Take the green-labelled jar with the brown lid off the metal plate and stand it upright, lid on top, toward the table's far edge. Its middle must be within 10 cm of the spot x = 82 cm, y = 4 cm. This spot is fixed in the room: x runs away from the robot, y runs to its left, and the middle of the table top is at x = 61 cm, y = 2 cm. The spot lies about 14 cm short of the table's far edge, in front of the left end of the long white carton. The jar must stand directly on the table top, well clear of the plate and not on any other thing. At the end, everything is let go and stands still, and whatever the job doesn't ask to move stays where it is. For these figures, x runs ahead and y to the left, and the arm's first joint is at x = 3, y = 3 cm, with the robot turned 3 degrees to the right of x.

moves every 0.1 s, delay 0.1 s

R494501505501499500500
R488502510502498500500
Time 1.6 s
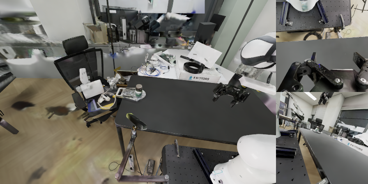C541 R616610350476596484404480520083e620521245

R475504522504495499500
R463505532505493499500
R450507543507491499500
R442508551508490499500
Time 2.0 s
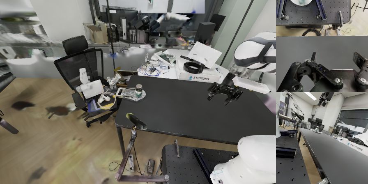C541 R607612357479597488403480512083e621519249

R437509556508490499500
R435510558507489499500
R435511560507489500500
R434511561507490500500
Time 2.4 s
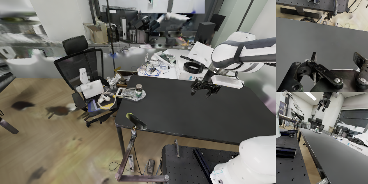C541 R587615374482598498402482495083e620514264

R434512561507490500500
R433513561507490500500
R433514561507489500500
R434515562507489499500
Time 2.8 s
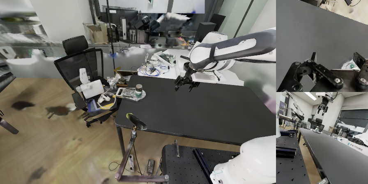C541 R569618388482598504403483483083e617512280

R435516563508489498500
R435517564508489498500
R434519563508489498500
R434520564508489499500
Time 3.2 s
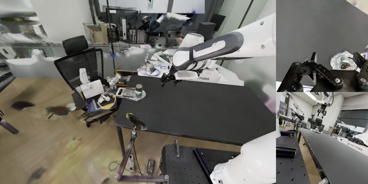C541 R551622404483598511406487469083e612514299

R434522564508489499500
R434523564508489499500
R434525564508489499500
R434527564509490499500
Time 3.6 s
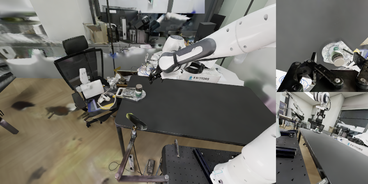C541 R532627420482597518411492456083e606521317

R439529561509491499500
R445531558508491499500
R456532550507493499500
R465530543506494499500
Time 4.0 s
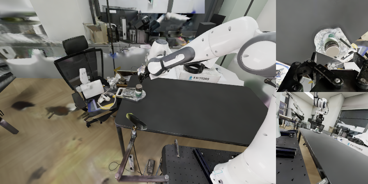C541 R515635434481595524416496446083e598531332

R477526533505496499500
R485521525504497499500
R492513517503498499500
R496506512502498499500
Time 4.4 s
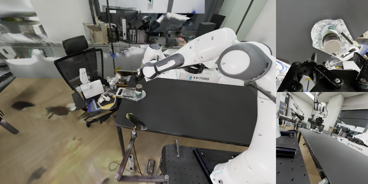C541 R510641441480594526418498443083e594539338

R499502509
R500501507
R501502505
R501504504
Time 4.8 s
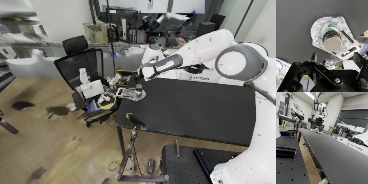C541 R509641442479594527418498443083e594541339

R501504504
R500503503
R500502502
hold
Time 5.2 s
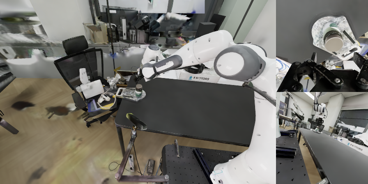C541 R509642443480594527418499442083e593541340

hold
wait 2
R503504492
R505508486
R505519485
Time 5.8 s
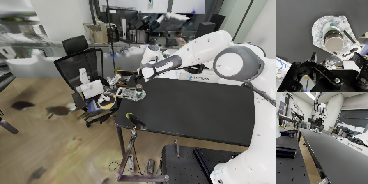C541 R509643442480594527419500442083e593542340

R504528486
R502533492
R498537497
R495537502
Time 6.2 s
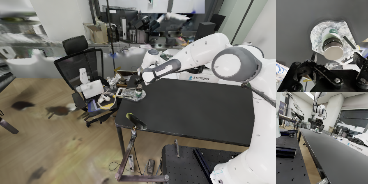C541 R510653440481595526420500440083e591544342

R493536506501503501500
R492530508501503502500
R492524510501503502500
R493516509501503502500
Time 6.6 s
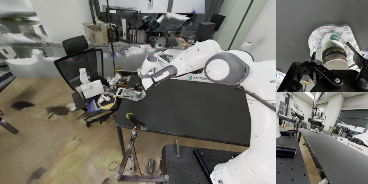C541 R509663441481595526420501440083e589549344

R494511508501503502500
R495505505501503502500
R496502503501503502500
R497500502501503502500
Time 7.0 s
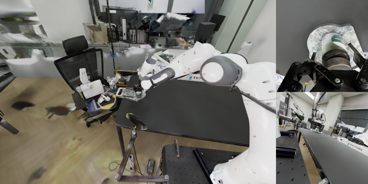C541 R508665442481594527420501440083e588552345

R498499502501503501500
R498499502501503501500
R498500501500503501500
hold
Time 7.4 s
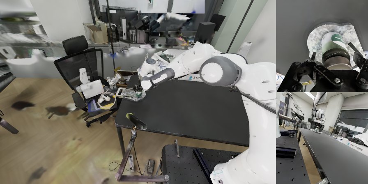C541 R507664443481594527419501441083e588552345

hold
hold
hold
hold
